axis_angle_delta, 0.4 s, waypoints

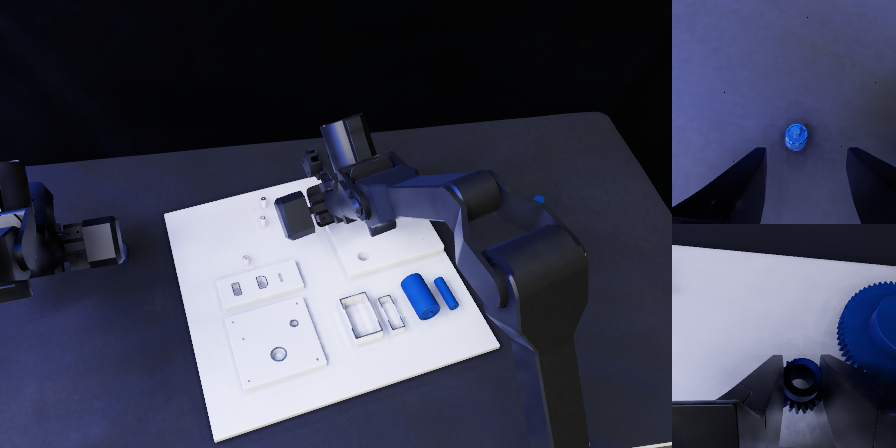R 529 -82 41, 67 21 -71, 31 -95 1, 13. L 464 296 70, 66 6 -75, 8 -100 0, 33. Camera -109 -10 734, 65 -8 -76, -14 -99 -1

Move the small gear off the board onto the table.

right position: -2.8 -4.2 3.9; rotation: 0.01 -0.04 -1.00 3.8; gripper: 0.8
left position: -7.2 -7.7 5.0; rotation: 0.50 -0.26 -0.83 35.3; gripper: 3.4
